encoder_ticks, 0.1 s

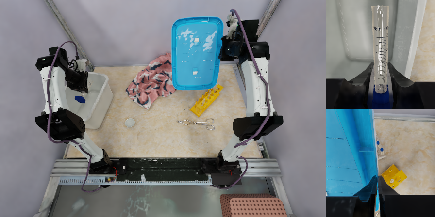R joints 2 102 125 -58 -3 -1, 463 -290 352, 81 8 -59, 7 -100 -4, 2. L joints 18 104 115 -80 8 27, 361 417 233, 37 -2 -93, -16 -99 -5, 19. Camera -107 -23 859, 48 3 -87, 0 -100 -3
2071,3213,3471,1390,2009,2042,2,2255,3235,3356,1138,2142,2352,19

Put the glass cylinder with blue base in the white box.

2071,3212,3464,1395,2009,2043,0,2286,3249,3415,1114,2171,2386,0
